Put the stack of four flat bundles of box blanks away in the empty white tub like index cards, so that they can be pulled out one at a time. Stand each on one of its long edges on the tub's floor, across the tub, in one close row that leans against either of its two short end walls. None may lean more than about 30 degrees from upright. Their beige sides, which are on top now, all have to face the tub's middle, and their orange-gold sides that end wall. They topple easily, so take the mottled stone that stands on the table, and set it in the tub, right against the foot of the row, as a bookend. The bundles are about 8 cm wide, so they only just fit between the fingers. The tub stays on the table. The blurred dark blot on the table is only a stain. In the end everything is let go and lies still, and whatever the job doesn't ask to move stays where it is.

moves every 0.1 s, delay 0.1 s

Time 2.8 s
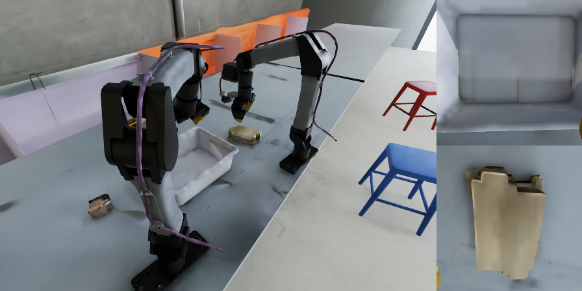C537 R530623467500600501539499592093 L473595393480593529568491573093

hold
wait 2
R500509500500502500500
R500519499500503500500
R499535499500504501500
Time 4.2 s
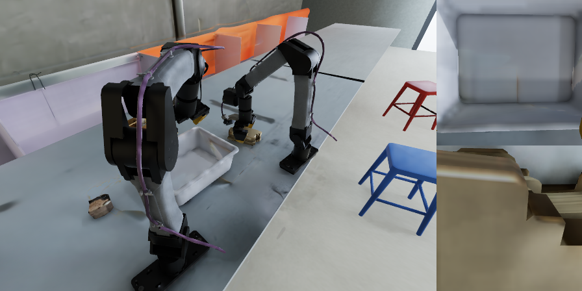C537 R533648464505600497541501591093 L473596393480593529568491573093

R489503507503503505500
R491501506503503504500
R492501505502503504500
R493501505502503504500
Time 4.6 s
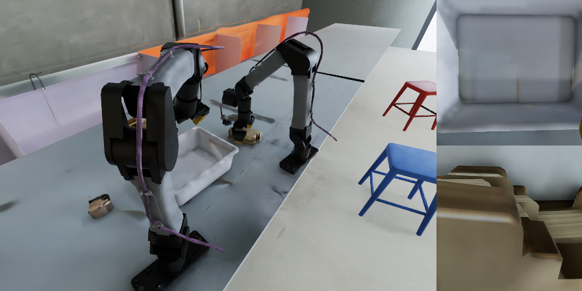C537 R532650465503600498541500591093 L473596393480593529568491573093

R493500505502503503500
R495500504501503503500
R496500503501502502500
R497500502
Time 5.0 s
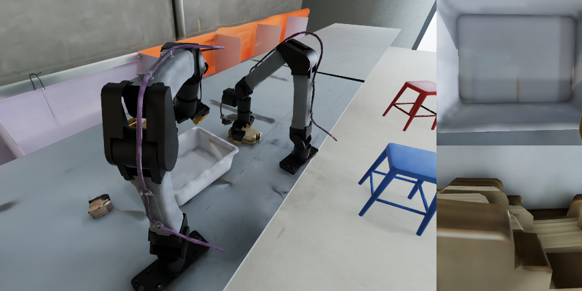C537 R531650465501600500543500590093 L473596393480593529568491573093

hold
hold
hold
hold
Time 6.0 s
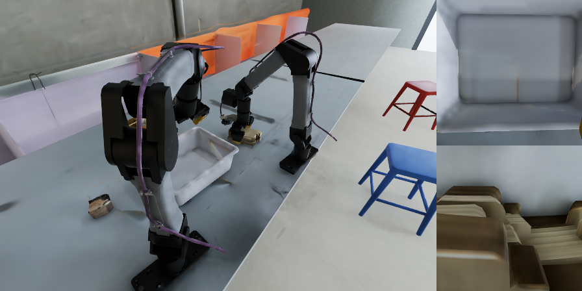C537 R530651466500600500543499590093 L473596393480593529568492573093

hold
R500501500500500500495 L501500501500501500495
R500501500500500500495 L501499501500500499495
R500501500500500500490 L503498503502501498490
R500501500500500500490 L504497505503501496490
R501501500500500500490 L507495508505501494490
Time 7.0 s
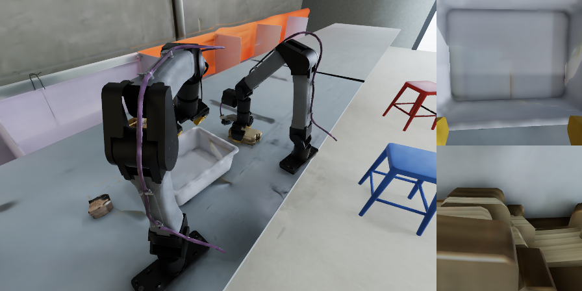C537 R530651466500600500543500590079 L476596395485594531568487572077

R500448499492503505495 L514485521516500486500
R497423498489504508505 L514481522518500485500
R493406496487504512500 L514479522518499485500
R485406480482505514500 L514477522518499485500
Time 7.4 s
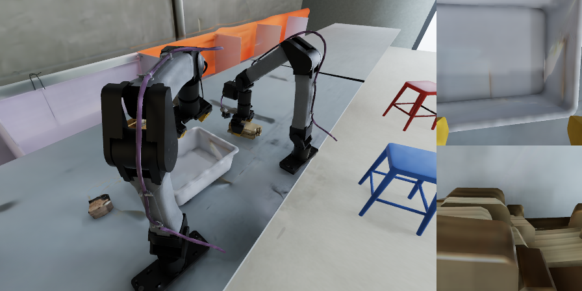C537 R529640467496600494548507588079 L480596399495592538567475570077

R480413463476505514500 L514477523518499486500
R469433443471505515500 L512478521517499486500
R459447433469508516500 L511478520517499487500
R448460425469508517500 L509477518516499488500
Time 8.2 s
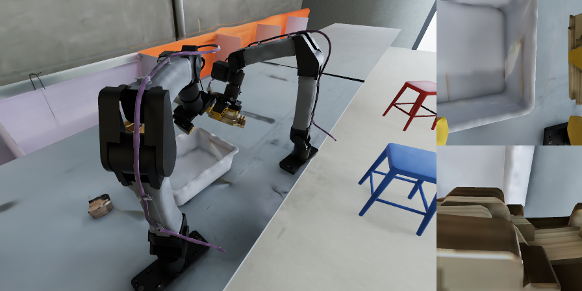C537 R504614440467584456550555567079 L485594406510586551561455565077

R438469448474511521500 L504478510512499493500
R448467463479509519500 L503478509511499494500
R458467473484507517500 L502479508510500495500
R471468485489504515500 L501480507510500496500
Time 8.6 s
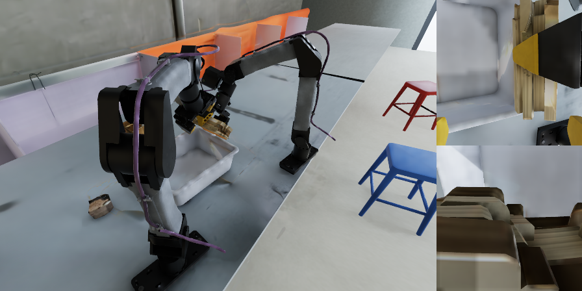C537 R490614426453569446550572548079 L486594407512584553560451564077

R481473491492501512500 L501480507509500496500
R488475493495499510500 L501480507509499496500
R491476493496498510500 L501483506508499497500
R492478493497497509500 L501487505506500498500
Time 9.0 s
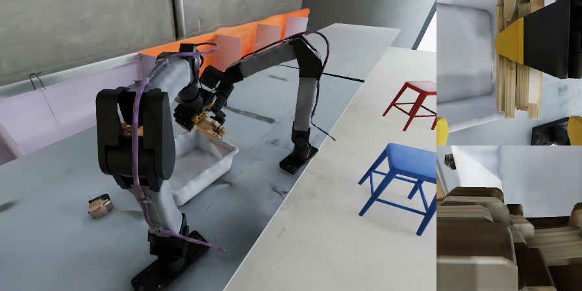C537 R485612425447564445550576541079 L487591408513582556558448562077

R493478493497497509500 L500492503503500499500
R494480494498497508500 L500497502
R495482495499498507500
R496485497500498506500
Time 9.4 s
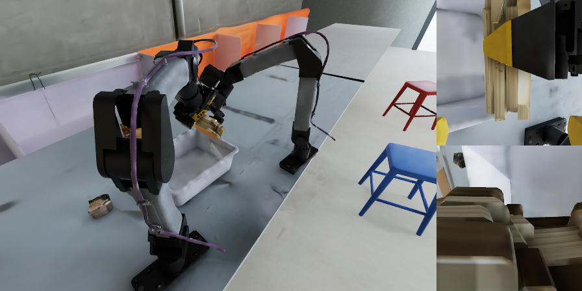C537 R484610423446561442546579540079 L487589409514579559557444560077

R498487499501499505500
R498489501501500504500
R498492502
R498496502
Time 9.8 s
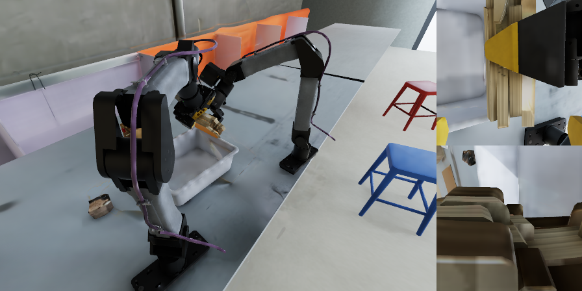C537 R484607423444558441543581540079 L487589409514579560557444560077

R499499502
hold
L500502500
L500502500
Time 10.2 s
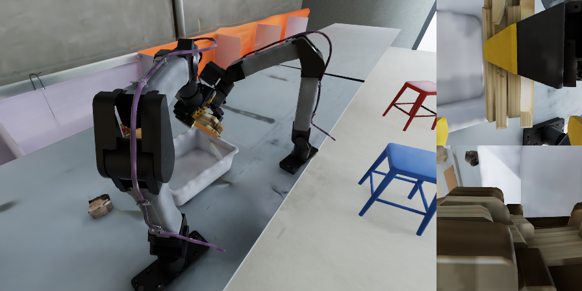C537 R484607423444558441542581540079 L487588409514579560557444560077

L500503500
L500503500
L500503499
L500503499
L500503499
L500503499
L500502499
L500502499
L500502499
L503507502
L506513506
L511524512
L516533517
L515532516
L510523516503499501500
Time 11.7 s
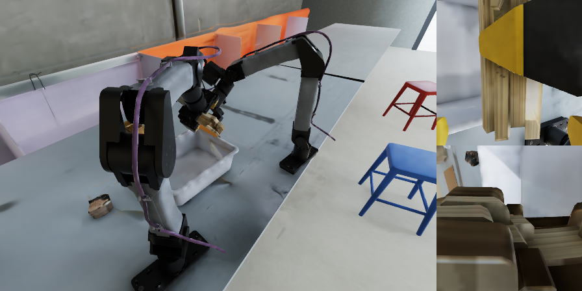C537 R484607423444558441542581540079 L490595411516581557558446561077

L504509513505498501500
L501502510505498501500
L500502506504498501500
L500504504502499501500
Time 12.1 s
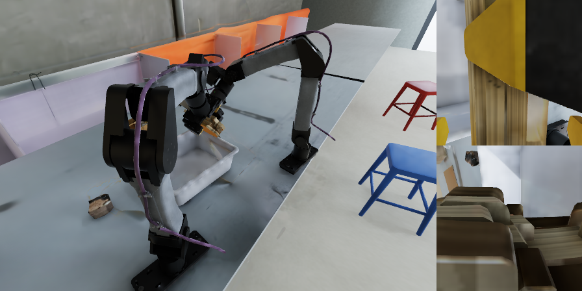C537 R484607423444558441542581540079 L492598414516580558557444561077

L500505503
L500505502
L500504502
L500502501
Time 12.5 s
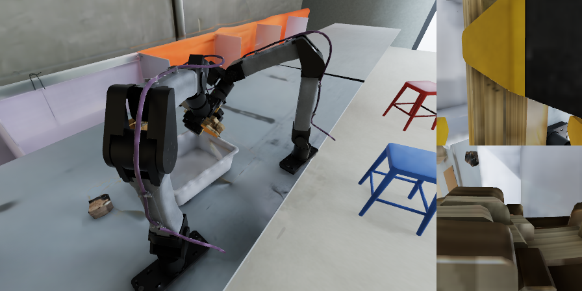C537 R484607423444558441542581540079 L492599414516579559557444560077

hold
hold
hold
L500500500500500500460
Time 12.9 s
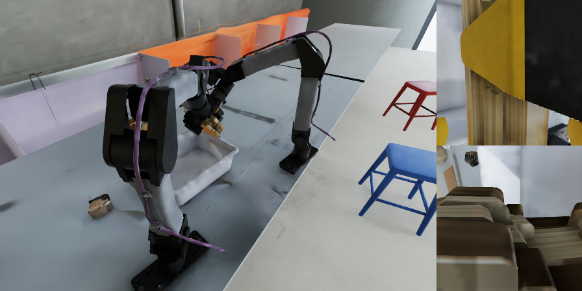C537 R484607423444558441542581540079 L492599415515579560557444560077

L500500500500500500460
L500500500500500500476
L500501499500501501491
L500501499500501501492
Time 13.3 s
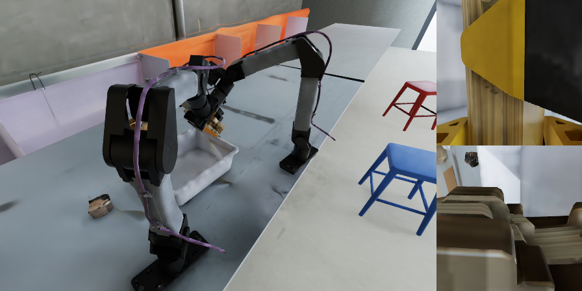C537 R483607423443558442542581540079 L492599415515579560556443560044

L500501499500501501492
hold
L500501498
L500501498
L500501498
L500501498
L500501498
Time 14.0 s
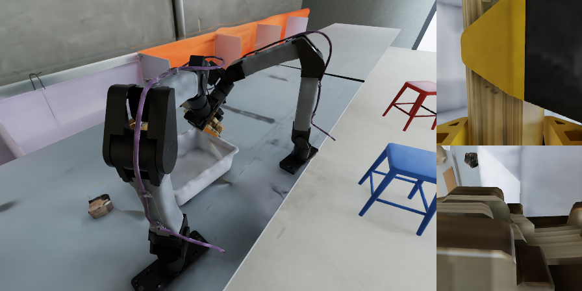C537 R483607423443558442542581541079 L492599415515578560556443560044

L500501498
L500501498
L500501498
L500501498
L500501498
L500501498
L500501498
L500501498
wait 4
R500500499500500499515
R500500499500500499515
R500500499500500499510
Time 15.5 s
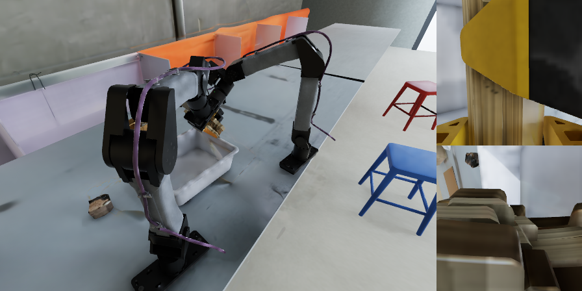C537 R483606423443558442542581540087 L492600414514579559559445559043

R501502499 L499494504502497497490
R501502499 L499494504502497497490
R501503499 L499494504501497497490
R501502500 L499494504501497497490
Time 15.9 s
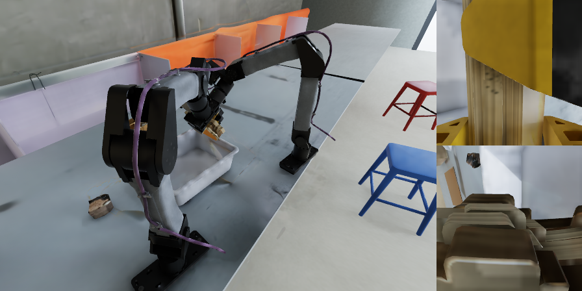C537 R483606423443558442542582540092 L492601413514580558560446559043

R501502500 L499494504502497497490
R506497505 L495500499502498497490
R511491511 L490505493502498498490
R526480526502501500500 L477518479495499505490
R540470539503502501500 L464532466487498513490
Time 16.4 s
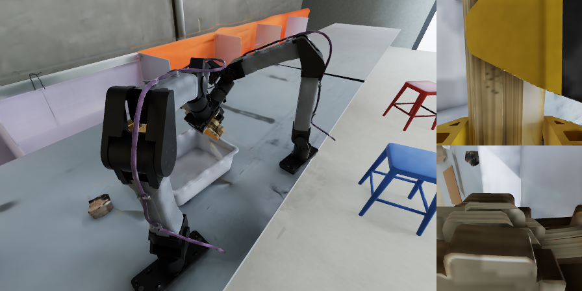C537 R484605424444559441543581540092 L492601412515579559558444559043

R555471549509506501500 L458539460478499521490
R565479547513508500500 L458537458474502527490
R566496539515509496500 L458534459472503531490
R563508536516510494500 L455536459470503533490
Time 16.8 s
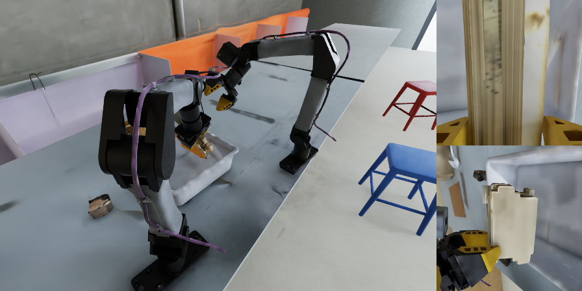C537 R498591440434559453541580543093 L482612401501591541563468570043

R549520527512507491500 L456539461471503532490
R538526520508505490500 L457541462473503530490
R524527510504502490500 L466541470480503523490
R516526505502501491500 L475539477486503516490
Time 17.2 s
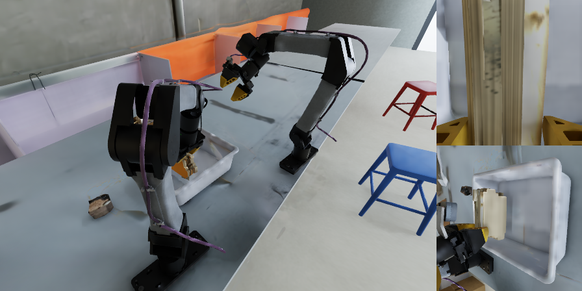C537 R511588448430564468545574549093 L471624391477596518567503574043

R512522502501501492500 L483527487492503511490
R510520502500501493500 L488517496497503508490
R509520502500501494500 L490510502499503507490
R509520502499501494500 L491507501499503506490
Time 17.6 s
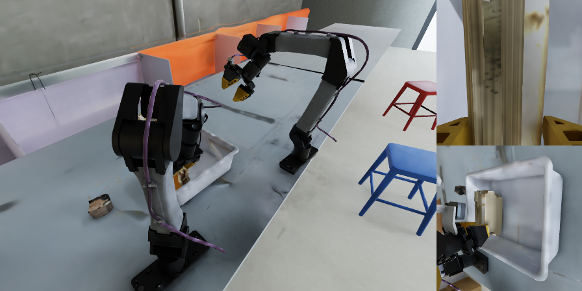C537 R512589449432566469547573550093 L468632386470595509567514573043

R508517502500501495500 L491505499498503506490
R505509502500501497500 L492505497497502506490
R502504501 L492505496497502506490
L491505495496502505490
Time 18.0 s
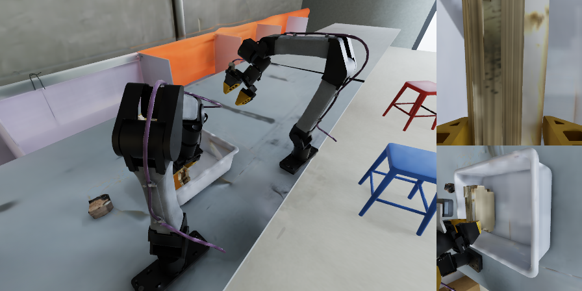C537 R514594449434569469550570550093 L468632387470595511568513572043

L492505496497502505490
L495503498498502503490
L497501499
hold
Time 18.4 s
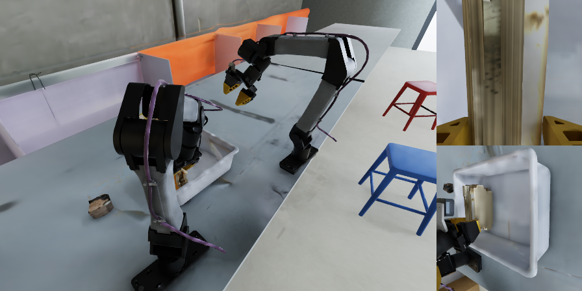C537 R514594449435569469551570550093 L466633386466594510569518570043

hold
hold
hold
L500503499500499500528
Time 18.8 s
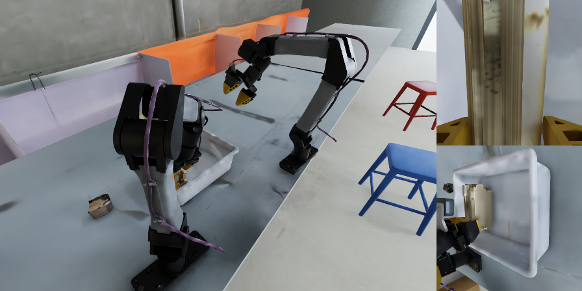C537 R514594449435569469551570550093 L466633386466593510569518570043

L499507499500499500528
L497503496494499505519
L496499492488499509500
L495492490481499515500
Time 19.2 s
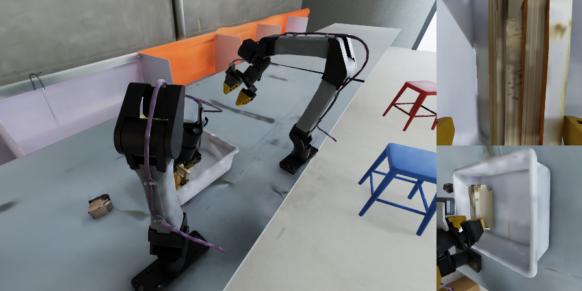C537 R514594449435569469551570550093 L464634387463592509568521570069

L496484489477499519500
L496481485478498519500
L493481480479497518500
L488484473484497513500
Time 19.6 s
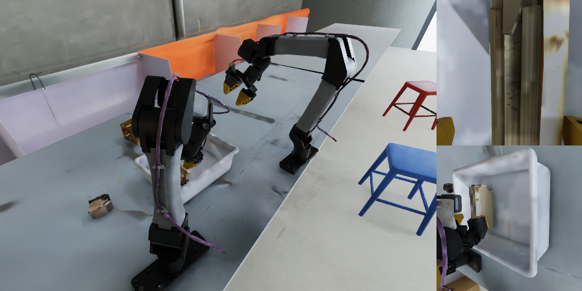C537 R514594449435569469551570550093 L463633388448585495564543564069

L485487470488497509500
L486489471491497505500
L487492471493497503500
L491490476495497502500
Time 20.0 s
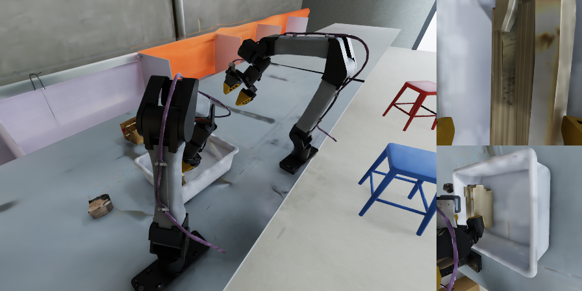C537 R514594449435569469551570550093 L460631384441580488560553560069

L494490481496498501500
L497491486496499500500
L498492486496498500500
L498492486496498500500
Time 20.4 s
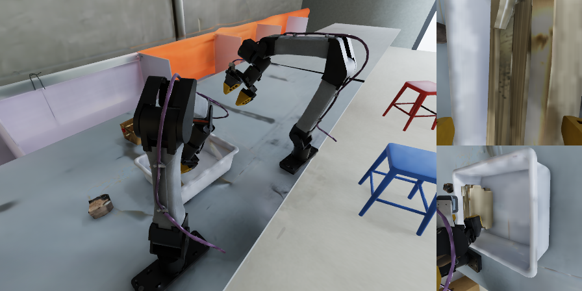C537 R514594449435569469551570550093 L459631382440579487559554560069

L498492486496498500500
L498493487496498500500
L499495489496499500500
L500498492497499499500
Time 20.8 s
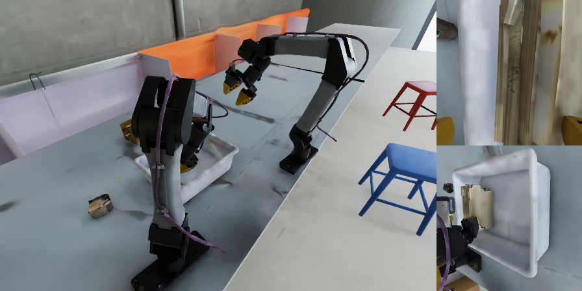C537 R514594449435569469551570550093 L458629380440579486558555560069

L501500495
L501501498
L502501500
L502502501
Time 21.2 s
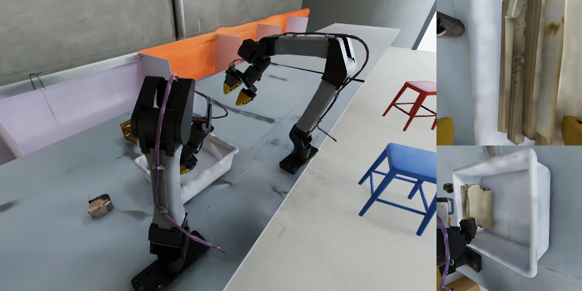C537 R514594449435569469551570550093 L458628379440578484558557558069

L502502501
L502501501
L502501501
L502501501
hold
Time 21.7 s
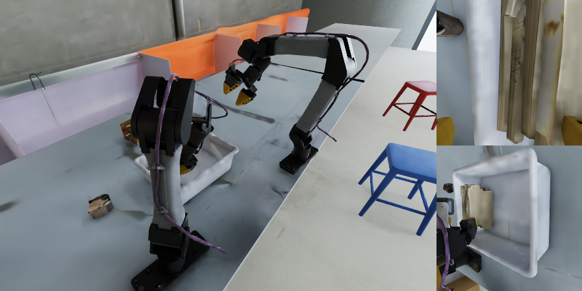C537 R514594449435569469551570550093 L458629378440578483558557558069

hold
hold
hold
L500490502502501497524
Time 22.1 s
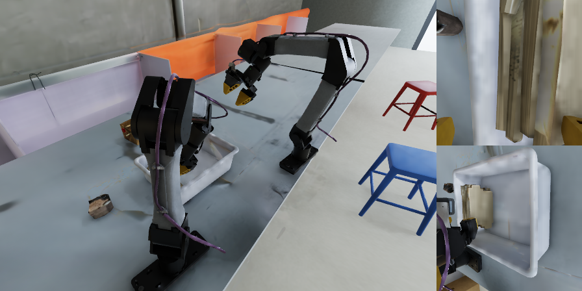C537 R514594449435569469551570550093 L458629378441579483558556559069

L501479503503503493524
L494457502506508484513
L488438501508512477500
L464448494506515474500
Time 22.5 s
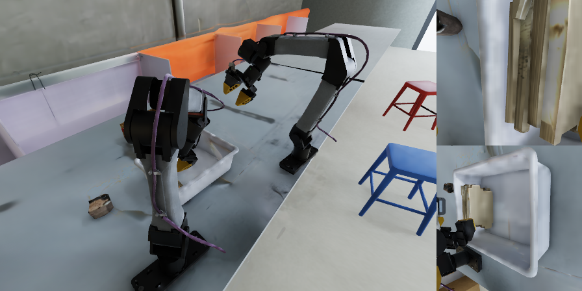C537 R514594449435569469551570550093 L458625378445583486561551561092

L446468486501518475500
L434494480496520477500
L432505485496523478500
L432507493501526479500
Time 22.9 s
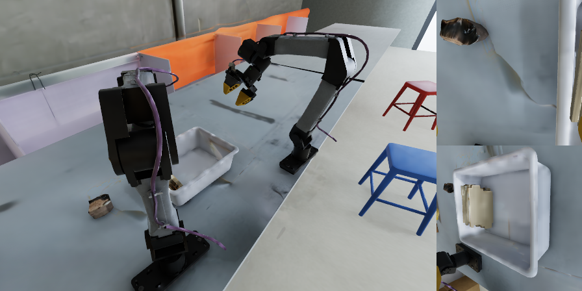C537 R514594449435569469551570550093 L437611370470595491572529564092

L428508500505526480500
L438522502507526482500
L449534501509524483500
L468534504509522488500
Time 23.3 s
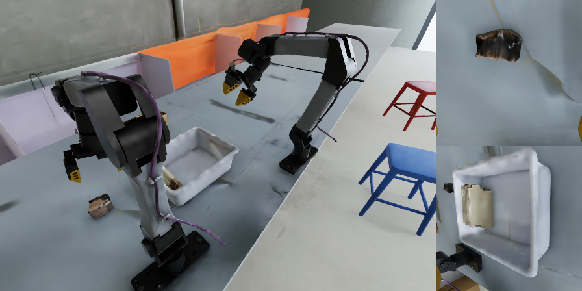C537 R514594449435569469551570550093 L416615361491599491582512556092

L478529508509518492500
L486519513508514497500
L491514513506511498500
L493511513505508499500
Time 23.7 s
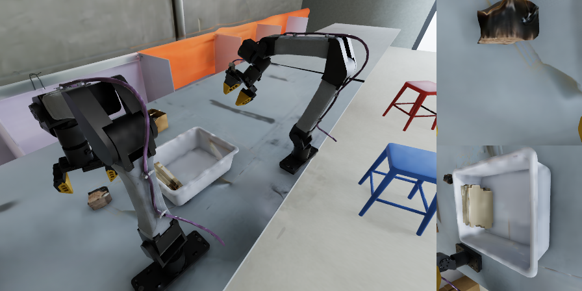C537 R514594449435569469551570550093 L410621359499600496588502547092

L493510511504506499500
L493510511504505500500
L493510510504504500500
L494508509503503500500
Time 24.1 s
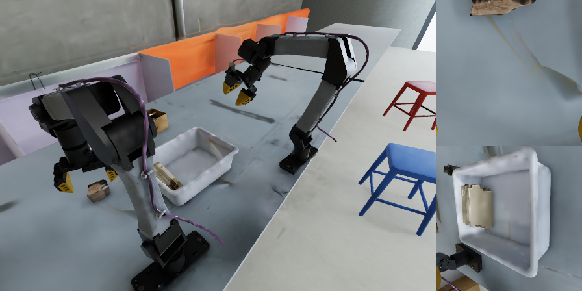C537 R514594449435569469551570550093 L410622360500600498590501544092

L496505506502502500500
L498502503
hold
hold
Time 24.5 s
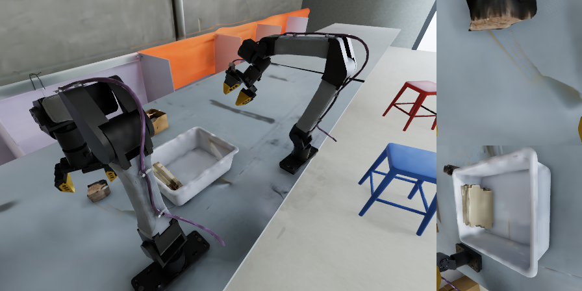C537 R514594449435569469551570550093 L409624362500600500591500541092

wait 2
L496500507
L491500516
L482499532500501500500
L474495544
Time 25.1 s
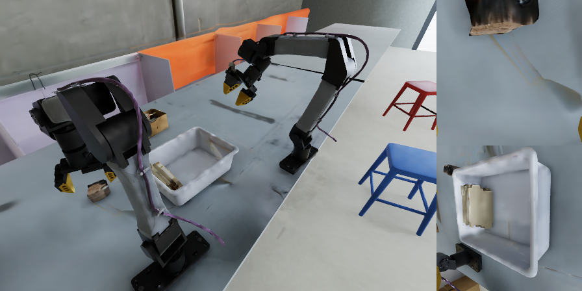C537 R514594449435569469551570550093 L407625364501600499591499541092

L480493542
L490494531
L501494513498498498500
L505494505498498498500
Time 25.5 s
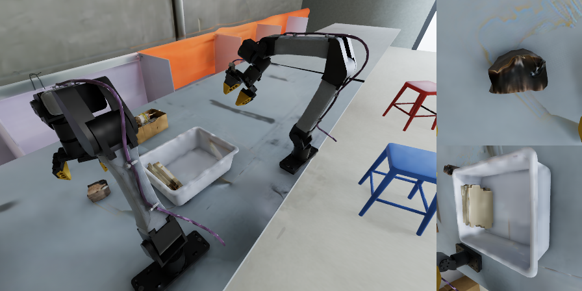C537 R514594449435569469551570550093 L398626376498600502592501539092

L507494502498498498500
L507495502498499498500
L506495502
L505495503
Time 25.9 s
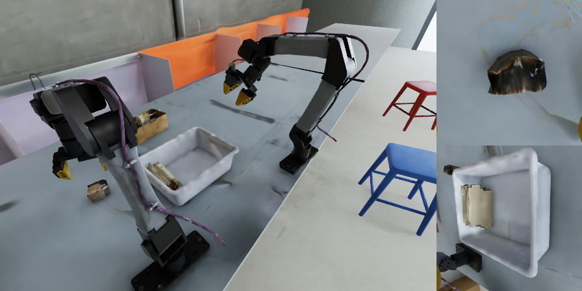C537 R514594449435569469551570550093 L399625377499600501592500539092

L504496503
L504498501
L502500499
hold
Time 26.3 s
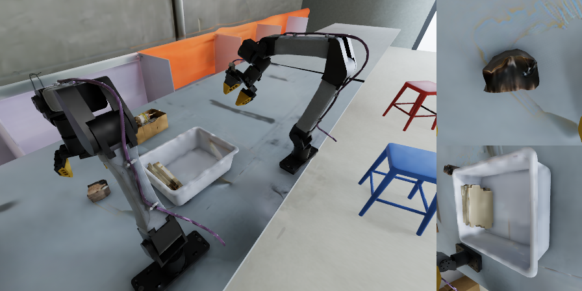C537 R514594449435569469551570550093 L400624377500600500592500539092

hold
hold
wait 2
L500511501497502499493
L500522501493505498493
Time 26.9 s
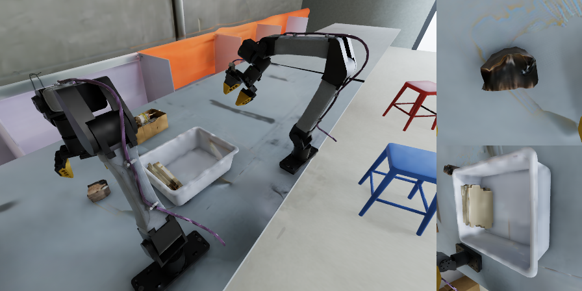C537 R514594449435569469551570550093 L400624377501600500592499540091

L501542501491507497500
L501555501489508497500
L498551499493507500500
L496543497495506502500
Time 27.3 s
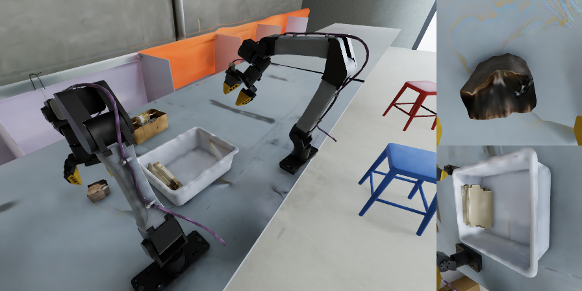C537 R514594449435569469551570550093 L402636378508599492593496537086

L494525497498504504500
L492512499500504505500
L494507499500504504500
L497506497499504503500
